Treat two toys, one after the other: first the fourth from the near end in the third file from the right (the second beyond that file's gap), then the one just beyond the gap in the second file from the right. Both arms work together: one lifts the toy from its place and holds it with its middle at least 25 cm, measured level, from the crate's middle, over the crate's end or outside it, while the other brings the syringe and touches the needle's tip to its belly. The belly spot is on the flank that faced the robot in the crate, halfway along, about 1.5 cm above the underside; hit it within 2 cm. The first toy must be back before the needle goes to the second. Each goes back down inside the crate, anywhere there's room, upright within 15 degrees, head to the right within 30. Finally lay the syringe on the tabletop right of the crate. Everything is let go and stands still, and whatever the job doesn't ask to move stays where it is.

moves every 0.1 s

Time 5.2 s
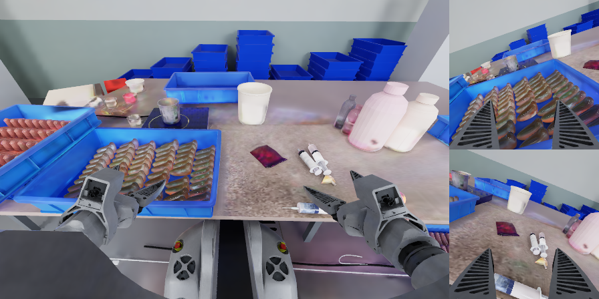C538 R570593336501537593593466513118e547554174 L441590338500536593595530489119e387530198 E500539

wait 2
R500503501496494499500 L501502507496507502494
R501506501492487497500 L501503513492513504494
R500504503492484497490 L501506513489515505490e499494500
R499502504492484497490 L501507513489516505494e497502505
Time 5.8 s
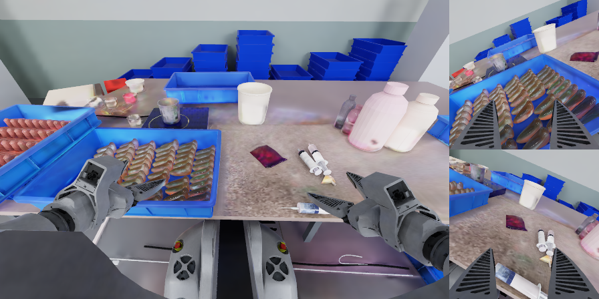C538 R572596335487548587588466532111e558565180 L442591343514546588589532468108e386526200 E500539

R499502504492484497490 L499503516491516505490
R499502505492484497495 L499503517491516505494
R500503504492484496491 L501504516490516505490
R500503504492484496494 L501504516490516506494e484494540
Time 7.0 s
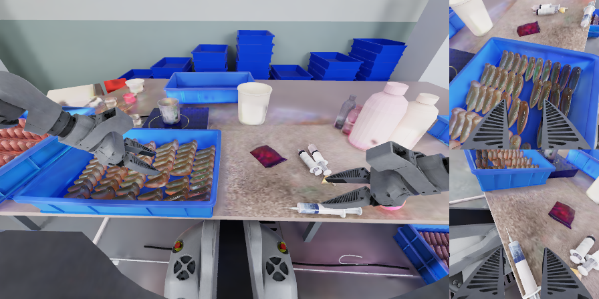C538 R573604335451578539542482589076e617566223 L442599358546581536540518410067e377511247 E500539

R504505503491483496492e537455536 L501494523492517506490
R508509501491484495494 L500483531493519506494e502537567
R507510500491484495491 L499478540491523507490e506538585
R508508502491484495495e518458542 L505476544488528508494e512506605
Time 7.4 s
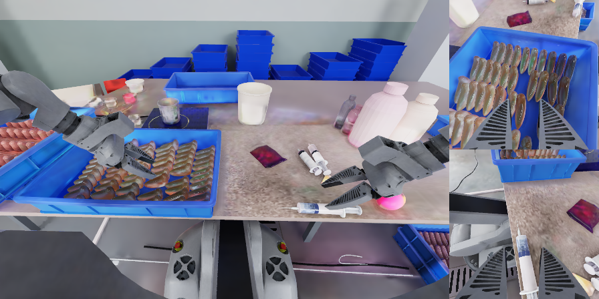C538 R574608334448584517521493598065e628552237 L439605358546585527533512406054e378517254 E500539

R511505504494488496494e514463531 L514475545488530508490e516487610
R513507503497493497500 L516473543489531509494e519472610
R509508500498496499500 L514471541491530510500e521460605
R506505500498497499500 L509468537492528511500e523451597
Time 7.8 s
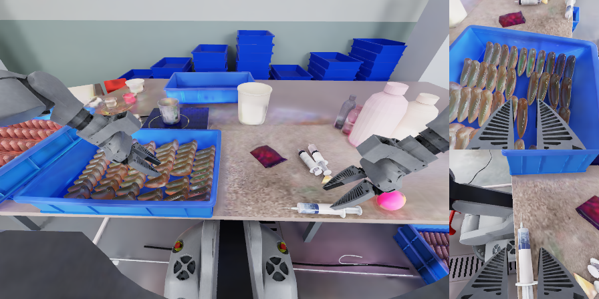C538 R578611335449586508511498599060e631543244 L442608362551585516524505403045e379522266 E500539

R505503501499497499500 L503467534494526512500e523445587
R504502501 L497466531495523513500e523442575
R504502500499498499500 L491466528497520513500e522442563
R504503500498498499500 L486467526498516512500e521444551
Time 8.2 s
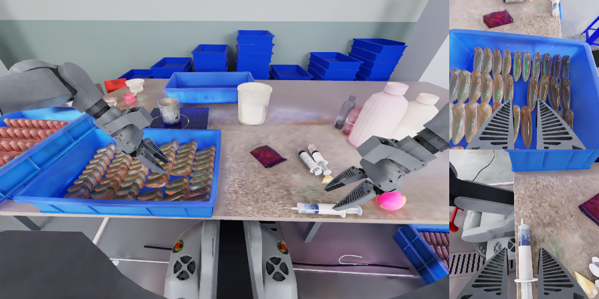C538 R580613334450587505509499600060e631541246 L446608365549587502508498400045e382516282 E500539

R504502500499497499500 L484469524500512510500e519450539
R503500501 L486470522502508507500e513462524
L492471521504504504500e507477510
L499482513504501501500
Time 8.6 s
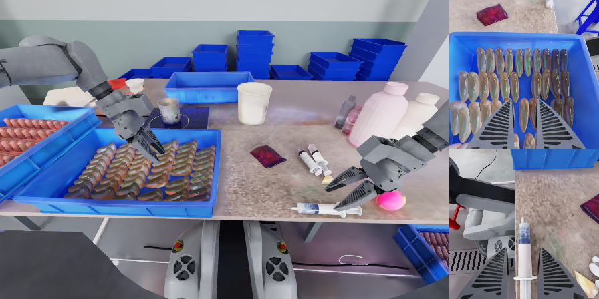C538 R581613335451587504507499600060e631540247 L442601370542591498499499400045e387506290 E500539

L500494503
hold
L499498502
L500498502
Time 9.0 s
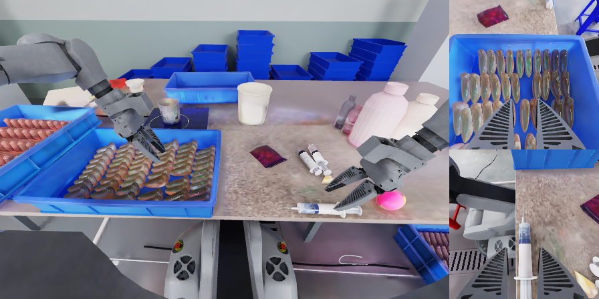C538 R581613335451587504506500600060e631540248 L442600370542591499498500400045e386505290 E500539

hold
hold
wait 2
Le503486503
Le508472506
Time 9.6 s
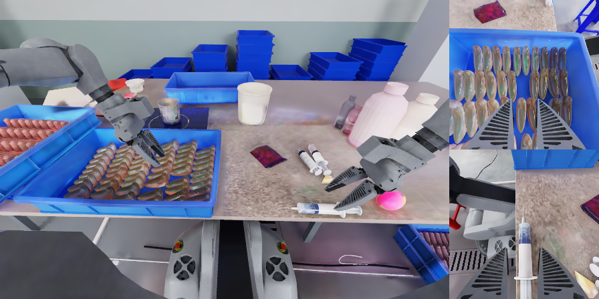C538 R581613335451587503506500600060e631540248 L442604368541591497499497400045e387503291 E500539

L501487509e511463507
L502484513504500499500e514461508
L504482515504500498500e518460509
L505479518505499498500e517465507
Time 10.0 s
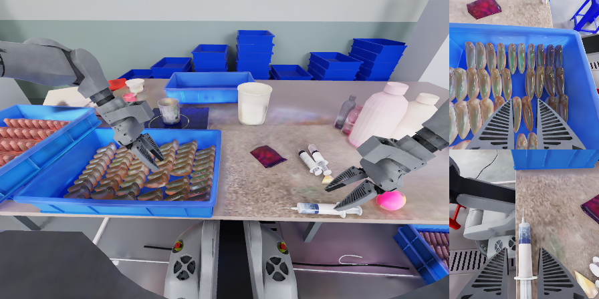C538 R581613335451587503506500600060e631540248 L442605366541591494498495400045e392493294 E500539

L503477521506499498500
L500483516505499499500
L498493507502498499500
L498496503
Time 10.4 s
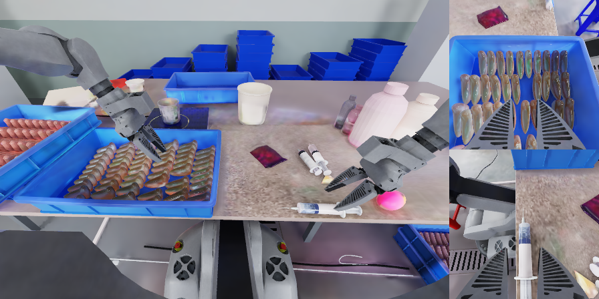C538 R581613335451587503506500600060e631540248 L443600371542591499498500400045e393488295 E500539

L496501500
L495505497
L497503497
L498502498
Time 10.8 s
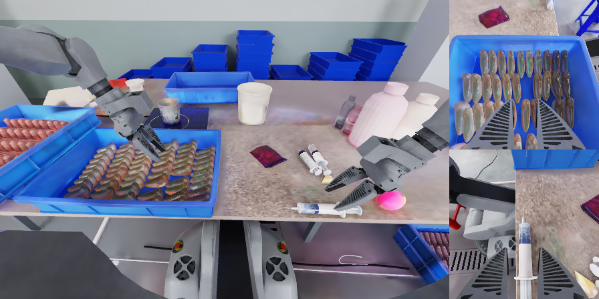C538 R581613335451587503506500600060e631540248 L443600371542591499499500400045e394487295 E500539

L499502499
L499502499
hold
hold
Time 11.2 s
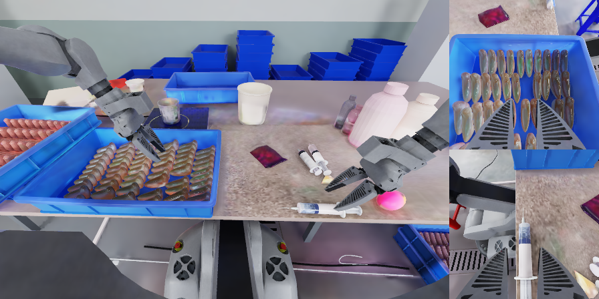C538 R581613335451587503506500600060e631540248 L442600371542591499499499400045e394487295 E500539

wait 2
R499504501 L500508500500499500500
R499507502 L499515500500498500500
R499506503 L499518498
R500503503 L500512497
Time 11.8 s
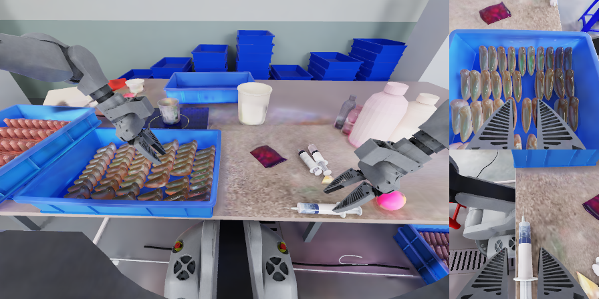C538 R581615335451587503506500600060e632539248 L442604371542591500501500400045e394489295 E500539

R500503502 L500509498499499500500
R500503502 L500509499
R499503502500499501500 L499510499500498500500
R499502502 L499509499
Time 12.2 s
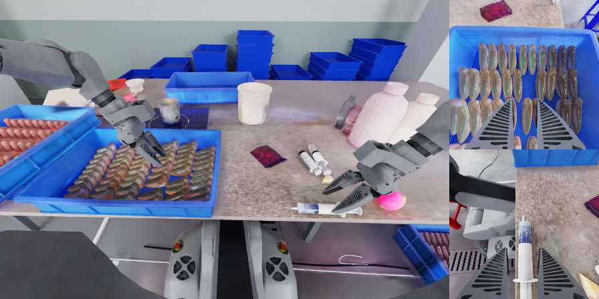C538 R580617335450587502505500600060e632538249 L442607372542591501502501400045e394489296 E500539

R500501503e499506502 L499508498e504498504
R500501502e499509501 L499508498e505497505
R501499505 L500503502500499501500
R501501504 L501503502
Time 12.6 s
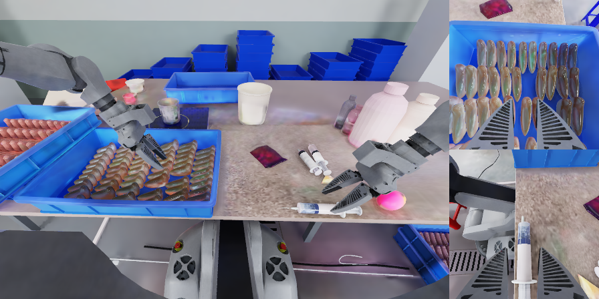C538 R580617335449586502505500600060e631540249 L442610371542591501504500400045e395489297 E500539

R502503501 L500503499
R502501502 L500502499
R501500502 L500502499
R501500502 L500502499
L500502499
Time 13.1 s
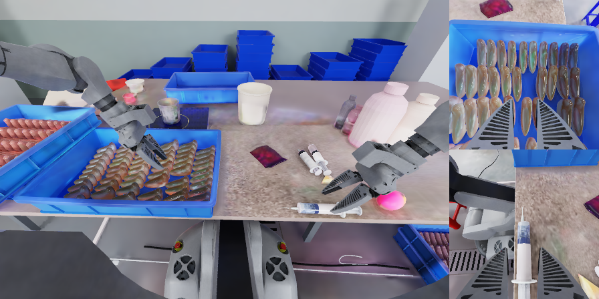C538 R580618335450586502505500600060e631540249 L442610371542591501504500400045e395489297 E500539

L500502499
hold
hold
hold
hold
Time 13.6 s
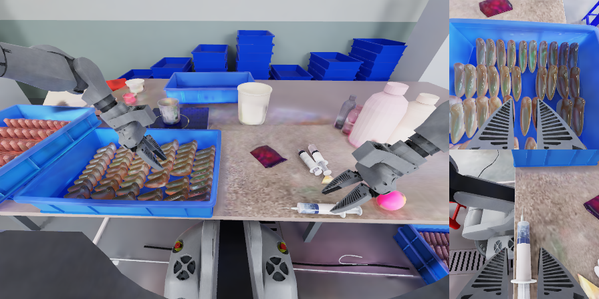C538 R580618336450586503505500600060e631540249 L442611371542591501504499400045e395489297 E500539

R501506500500500499495 L500504499500500500482
R501512500500500499495 L500509499500501500482
R500514500 L500512499500501500493
R500512501e498509500 L499513500
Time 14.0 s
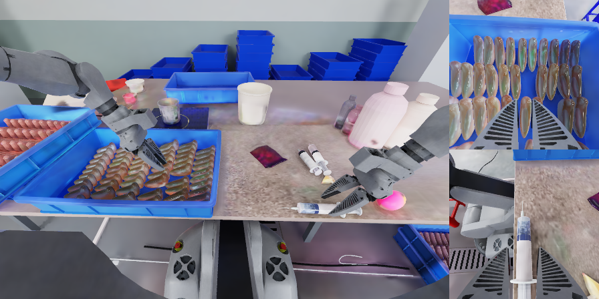C538 R581623335451587502505501600055e631540249 L442614371542591501504499400026e396491298 E500539

R499509501e497514500 L499512500
R498504504 L500511500
R498503503 L500508500
R499503501 L500505500
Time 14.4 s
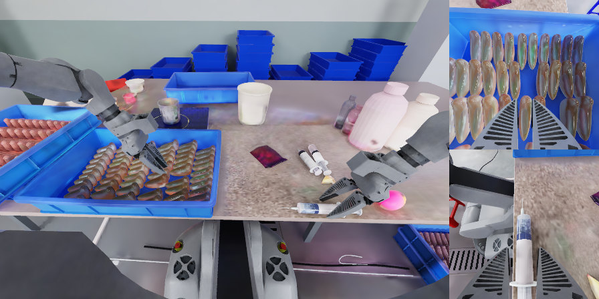C538 R580626335451587502505500600055e631543249 L442618371542591501504499400027e396492300 E500539

R500503501e497511500 L499504501
R500504501e496514499 L499504501
R498504501 L500505501
R499504501 L500506501
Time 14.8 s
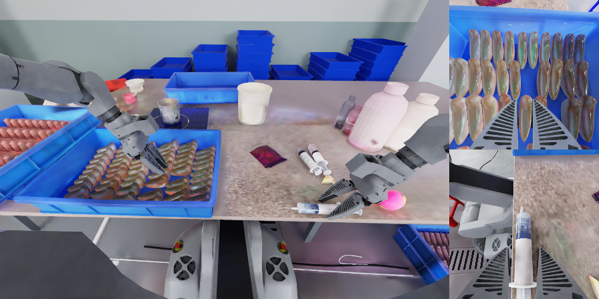C538 R580627335451587503505500600055e630546249 L442619371542591501504499400027e396493300 E500539

R500504500 L499506500
L499504499
hold
hold
hold
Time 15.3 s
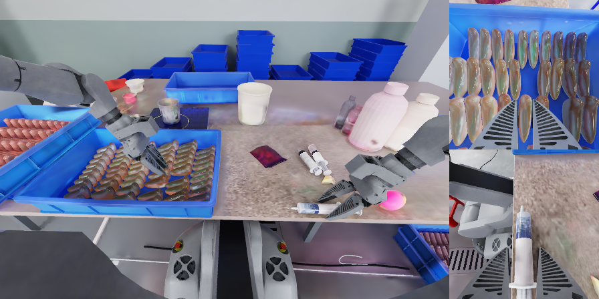C538 R580628335451587503505500600055e630547249 L442620371542591501504499400027e397494301 E500539

R500500501500500500460 L499501500500500500473
R500500500500500500460 L499501500500500500473
R500499501500500500464 L499500500500500500478
R500500500500500500469 L499500500500500500478
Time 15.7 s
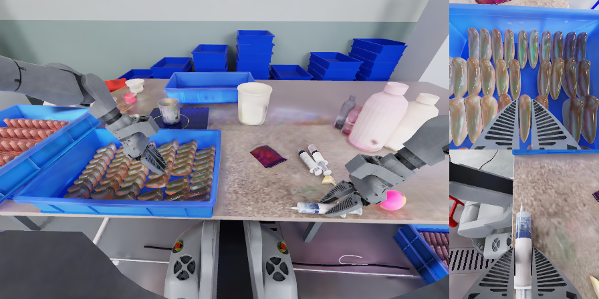C538 R580628336451587503505500600032e630547249 L442620371542591501503499400023e397494301 E500539

R500500499500500500469 L499500500500500500478
R500500500500500500469
R499486499 L500484499
R499472499 L500468499
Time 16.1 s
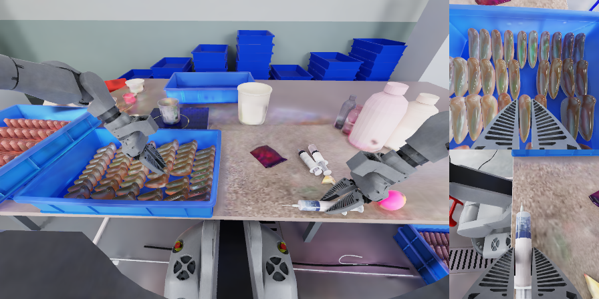C538 R581624337451587504505498600032e630546249 L442617371542591501503499400023e396492299 E500539

R498466497 L502451502
R496469494 L501443503
R489469498499503501490 L515444504501495500490
R483472498498506501490 L529449504501490499490
